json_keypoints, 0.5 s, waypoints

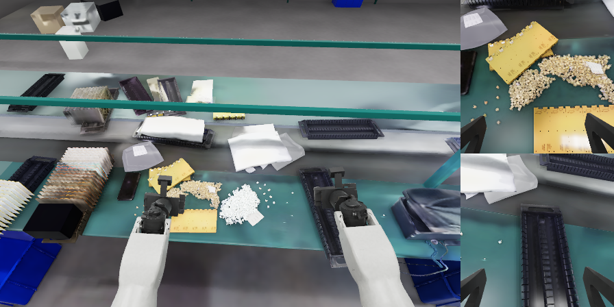R 606 -301 252, 80 -11 -59, 0 -98 17, 89. L 590 293 224, 77 7 -63, -2 -99 -14, 89. Base. Camera 158 60 965, 66 0 -76, 0 -100 0
{"right": {"points": [510.0, -287.8, 323.0, 605.8, -246.8, 242.2, 605.6, -354.3, 261.2]}, "left": {"points": [497.4, 283.7, 300.3, 588.9, 238.5, 216.8, 590.7, 346.8, 231.8]}, "base": [0.0, 0.0, 0.000]}

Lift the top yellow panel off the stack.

{"right": {"points": [510.0, -287.8, 322.8, 605.8, -246.9, 242.0, 605.6, -354.4, 261.1]}, "left": {"points": [497.6, 283.7, 300.6, 589.1, 238.5, 217.0, 591.0, 346.8, 232.1]}, "base": [24.7, -3.5, 0.010]}
